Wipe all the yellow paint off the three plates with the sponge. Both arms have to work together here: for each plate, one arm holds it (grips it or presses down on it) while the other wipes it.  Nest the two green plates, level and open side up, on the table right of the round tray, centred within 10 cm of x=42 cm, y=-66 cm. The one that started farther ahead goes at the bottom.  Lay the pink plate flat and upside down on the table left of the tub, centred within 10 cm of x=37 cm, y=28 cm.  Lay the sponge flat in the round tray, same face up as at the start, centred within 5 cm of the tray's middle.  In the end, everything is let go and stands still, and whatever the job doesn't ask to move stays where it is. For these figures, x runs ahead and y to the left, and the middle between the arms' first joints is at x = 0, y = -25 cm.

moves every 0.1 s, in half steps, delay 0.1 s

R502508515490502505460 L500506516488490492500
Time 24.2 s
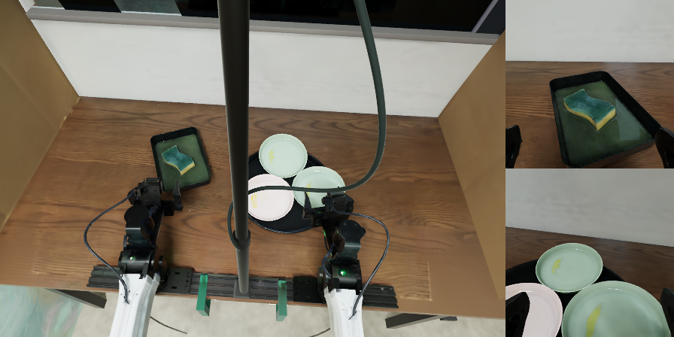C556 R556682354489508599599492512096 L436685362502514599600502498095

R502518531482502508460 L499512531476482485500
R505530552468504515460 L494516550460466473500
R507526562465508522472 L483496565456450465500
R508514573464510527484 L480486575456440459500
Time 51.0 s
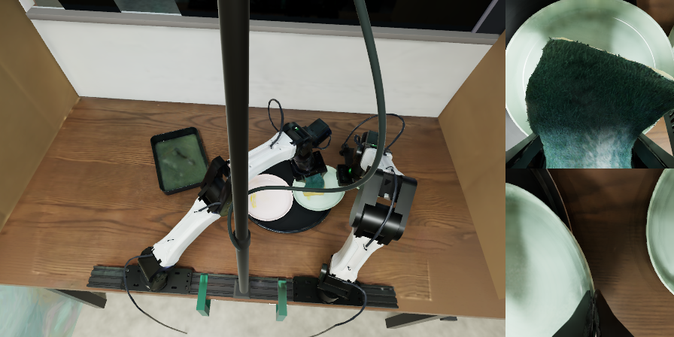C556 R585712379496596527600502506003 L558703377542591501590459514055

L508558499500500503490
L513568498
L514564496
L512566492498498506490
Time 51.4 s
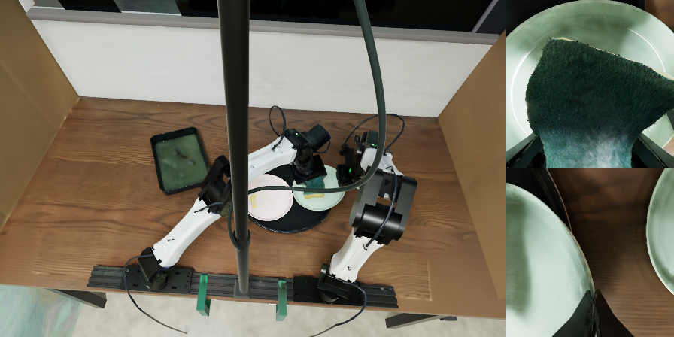C556 R585712379496596527600502506003 L560711378543590502589457514055

L508554497499502507490
L507542501503508505490
L501524514513524503490
L496516526520540501490
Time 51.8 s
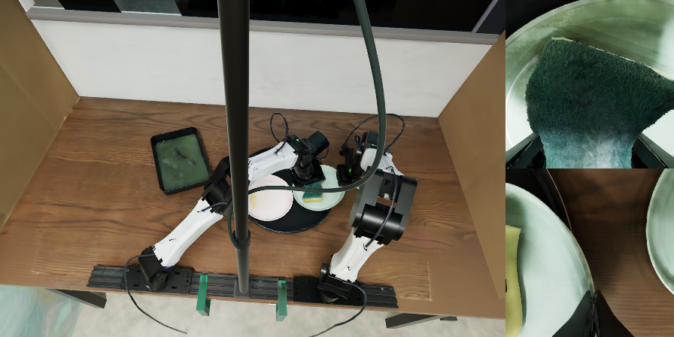C556 R585712379496596527600502506003 L560718378541591500590459514055

L494518500513524501490
L485522474502500501490
L495518448486470504490
L507516434472446508490
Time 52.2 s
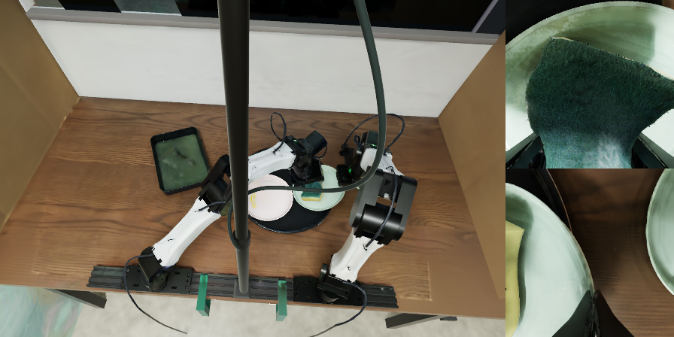C556 R585712379496596527600502506003 L560718379545589502589455505055

L531506453474452509490
L548498473478464504490
L549498508496498502490
L533502542511526499490
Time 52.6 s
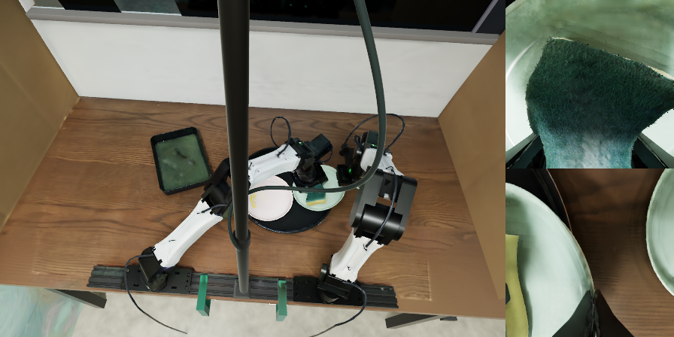C556 R585712379497596527600502507003 L562717376539592502588462529055

L505512546523550498490
L480522544531566498490
L462530510521546503490
L454534473512522505490
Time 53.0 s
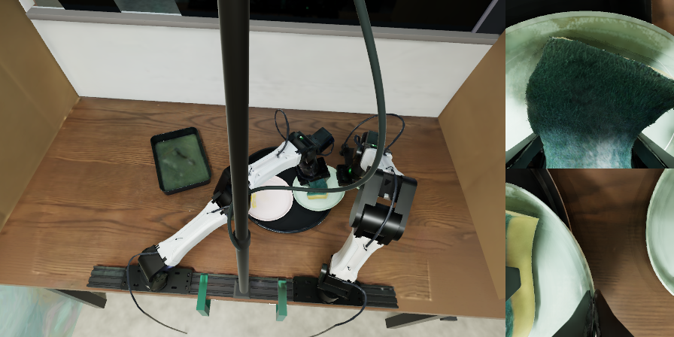C556 R585712379497596527600502507003 L564717381543590500590457509055

L464530444495486509490
L479528426478460513490
L512514444472450510490
L538502456472450508490
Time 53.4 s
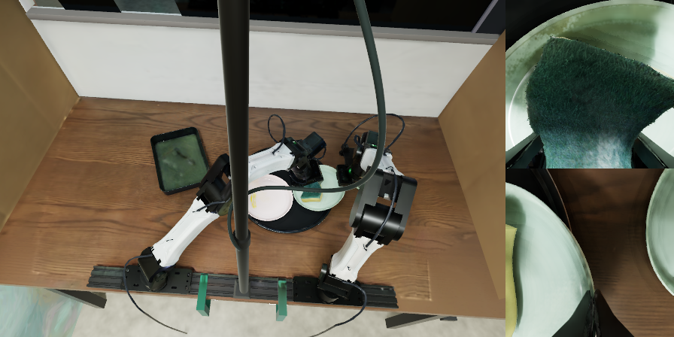C556 R585712379497596527600502507003 L559718378544590503589457514055

L543492484483474504490
L538490512497496500490
L511476515
L489462509505506497490
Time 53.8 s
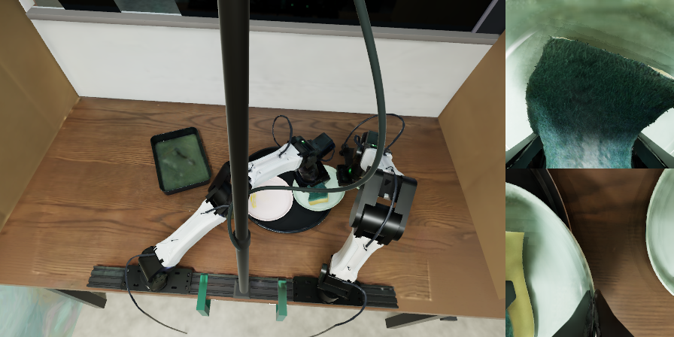C556 R585712379497596527600502507003 L563717376539592501588462530055

L470432498505506497490
L458396493504506495490
R509496502 L460346489508504491490
R519490503 L465310483512504484490
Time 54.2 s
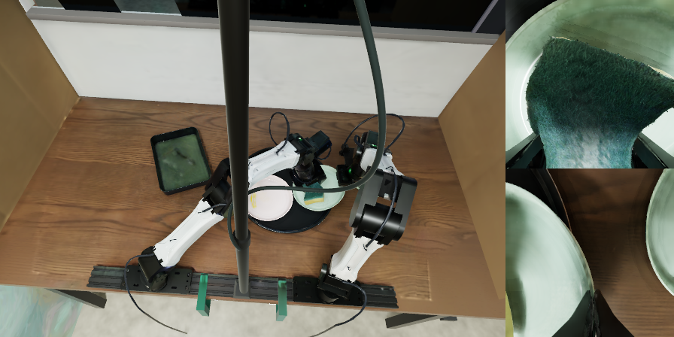C556 R585712379497596527600502507003 L557714375536593499589466530055

R527476508 L476332485512506484490
R536464513 L485376487509506487490
R532458515509510514497 L494430495508504491490
R521456516516522527497 L498454499507504492490
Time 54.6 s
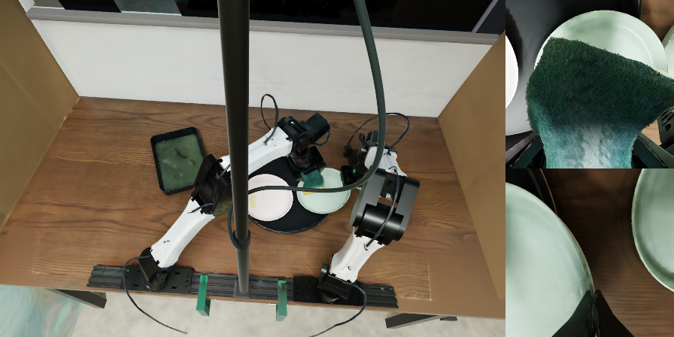C556 R590711376499598522600499507003 L554694373540591501587461529055

R536468523521534542497 L491456498507504495490
R549474538528542551497 L484458497505504497490
R582476561531542553497 L454462492506502502490
R604476572528538551497 L428464488505502510490
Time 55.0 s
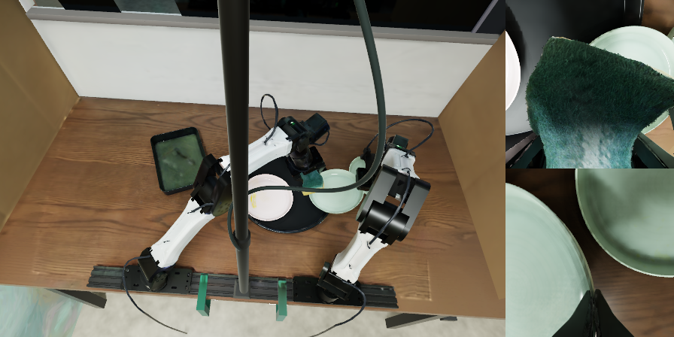C556 R601711373494597522599508492003 L552695373539592500588463529055

R626476581527536545497 L411460489506502511490
R632476583530532539497 L409460492509502514490
R615484581531524532497 L404466491510502516490
R595488580532516528497 L404474491508504518490
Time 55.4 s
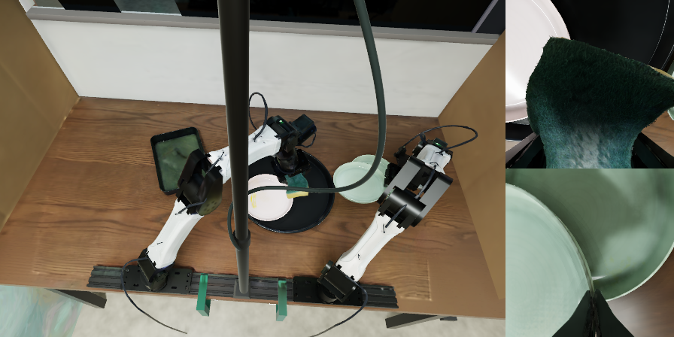C556 R626714378485596524594521473003 L539695370531595498591471531055

R567494572530510523497 L400478490508504518490
R553498564530506518497 L399478491508504518490
R526488552527506515497 L399478491509504521490
R507478546525504514497 L400478490509504521490
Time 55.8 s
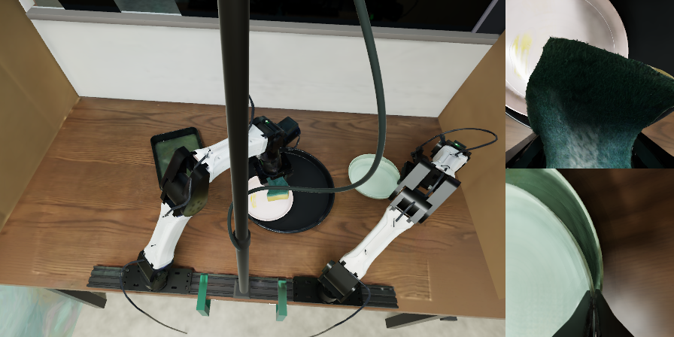C556 R639718383481594527592527470003 L523696368520598497593482531055

R497472540522504514497 L409482492508504518490
R494472540522506514497 L417482494508504515490
R493472539522506514497 L446478498509504511490
R493474539522506514497 L469476499509506505490
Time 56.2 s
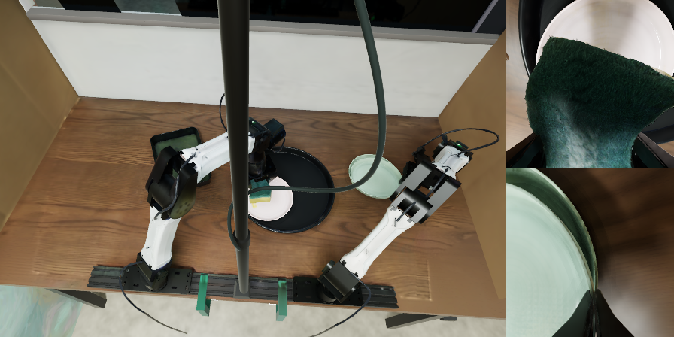C556 R640718383481594528592527471003 L510697366511599497594491532055

R488476535521506516498 L486476501509506502490
R488480529518506516497 L487476499507504501490
R487482524517504514497 L489474501507504501490
R489484519514502512498 L490474499507504501490
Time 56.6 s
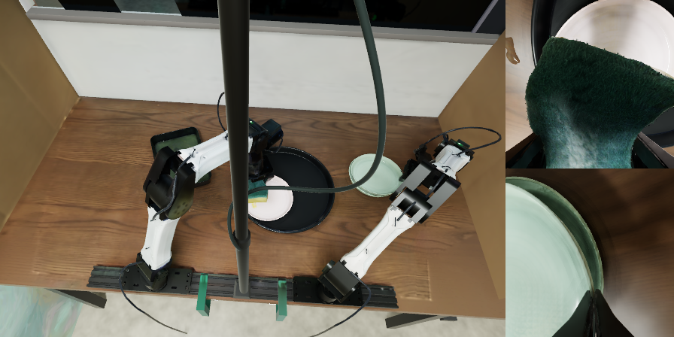C556 R640717386480592532591530470003 L508697366509600497595492531055

R488488514509500508497 L493478502506504500490
R492492509506500505497 L496486502
R493496505 L499494502
R496498502
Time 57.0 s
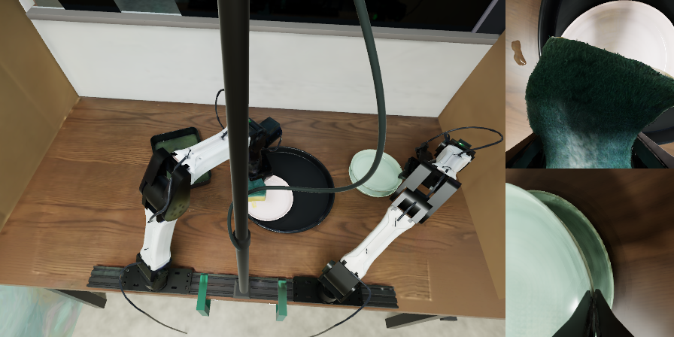C556 R639716388477590537589535471003 L507694366509600500595491529055

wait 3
L503498503
L503498503
L503498503
L503498503
L503498503
L503498503
hold
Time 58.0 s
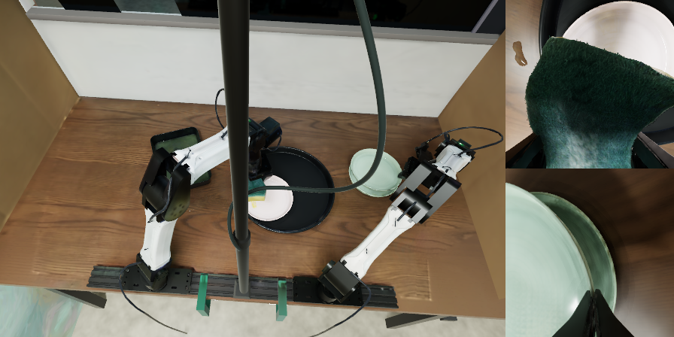C556 R639715388476590537589536471003 L507694366509600500595491529054

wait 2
R504504501
R507508504501496498498
R509518505
R510526506
R509532505
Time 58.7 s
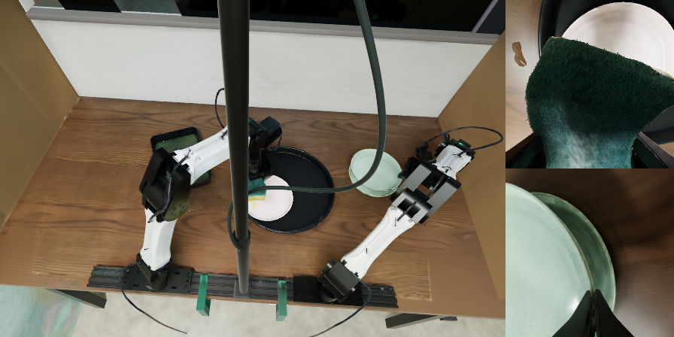C556 R639716388476590537589536472003 L507694366509600500595491529054

R509530505
R507522504
R504518501
R503516500
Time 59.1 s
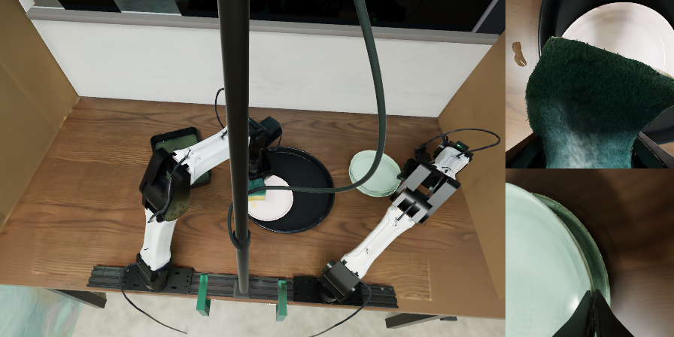C556 R640718389476590538589536472003 L507694366509600500595491529054

R501516498
R501516498
R501516498
R500516497499498502514
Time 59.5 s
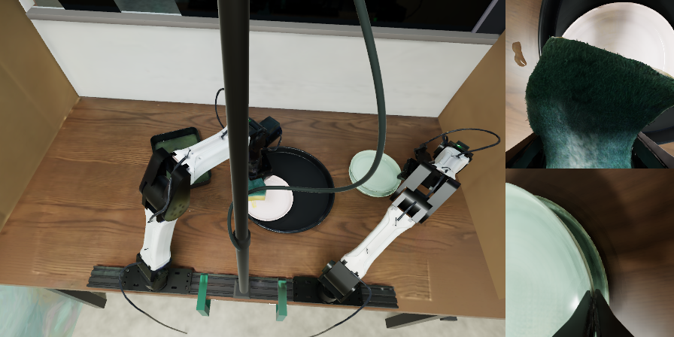C556 R640719389476590538589535473003 L507694366509600500595491529054

R500512497499498502514
R500506497499498502510
hold
hold
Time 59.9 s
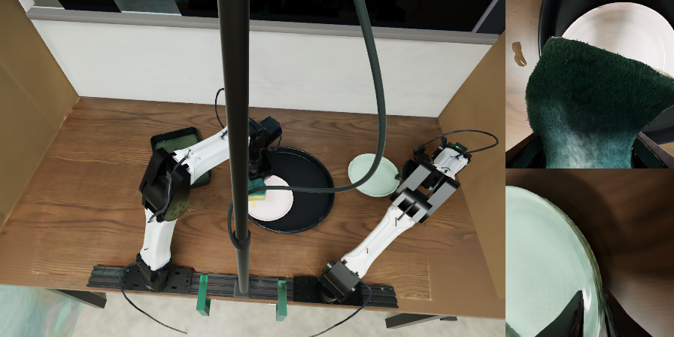C556 R640721389475590537590536473016 L507694366509600500595491529054

hold
R503494500
R503494500
R508474494
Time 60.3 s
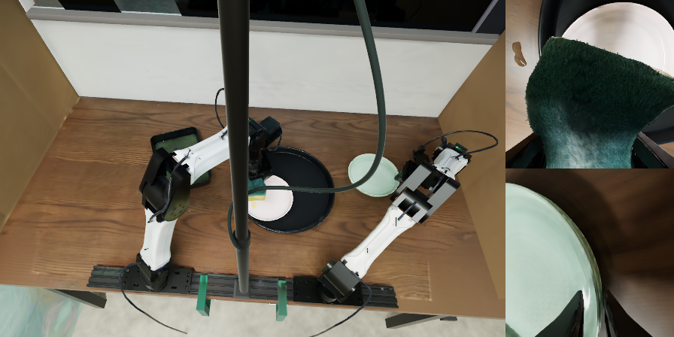C556 R640721389475590537590536473016 L507694366509600500595491529054

R512458486
R499432483504500498512
R482412481505500497512
R438388483507498495506
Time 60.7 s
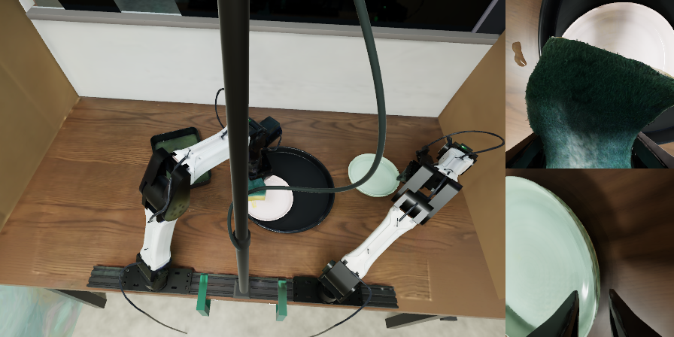C556 R640718385473590535588537472025 L507694366509600500595491529054

R404366485508496491500
R373386487508488491500
R348422492507480492500
R337462486504474495500
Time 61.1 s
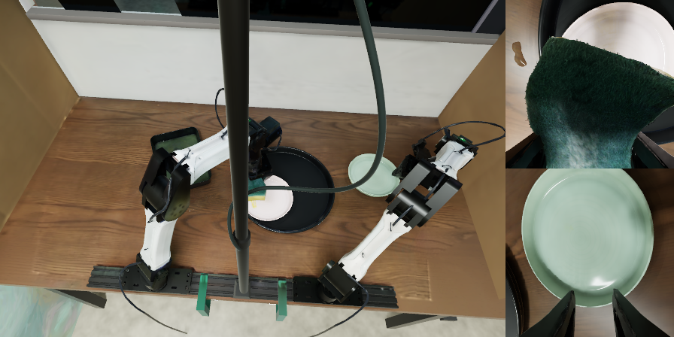C556 R626703381473590535590536477028 L507694366509600500595491529054

R337480477500474497500
R340482477501472496500
R341480478504472493500
R341482475504472493500
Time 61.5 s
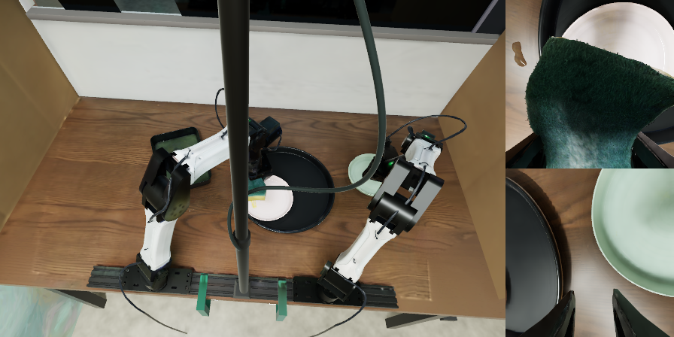C556 R599702379467590530593536493028 L507694366509600500595491529054

R342484471504472493500
R346488469501474493500
R352492469501476493500
R372506473501484493500
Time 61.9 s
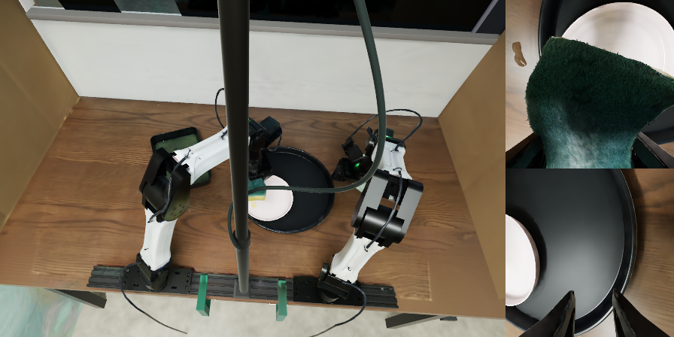C556 R572700375463590524593535512028 L507694366509600500595491529054

R393518473501492493500
R418532476
R433542476498506496500
R449538479498508496500
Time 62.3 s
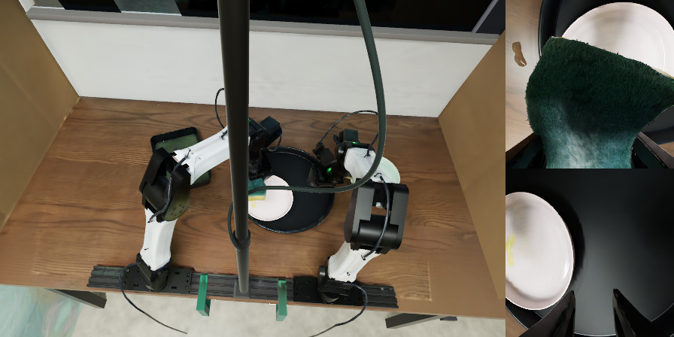C556 R553705373463590522592533521028 L507694366509600500595491529054

R457532479498508496500
R475514486501508496500
R489502488501508496500
R498494493503506497500
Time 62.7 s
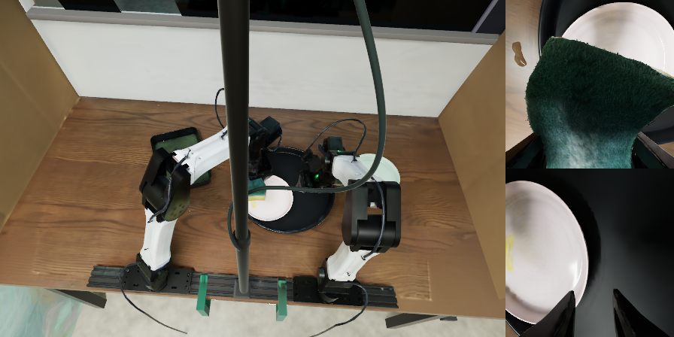C556 R547711371463591520592534519028 L507694366509600500595491529054

R498492493504504495500
R498492493504502495500
R498492493504502495500
R498492496
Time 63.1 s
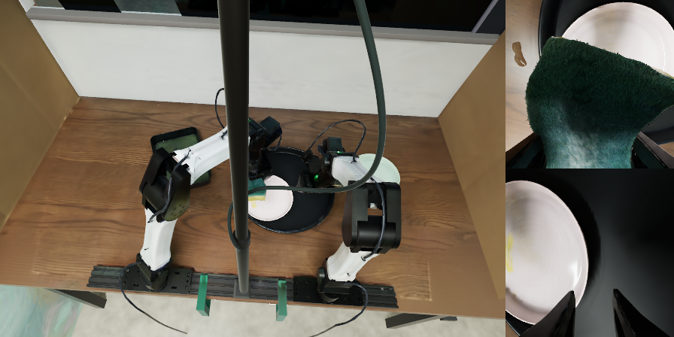C556 R546711371464591521593533518028 L507694366509600500595491529054

R500496497
hold
hold
hold
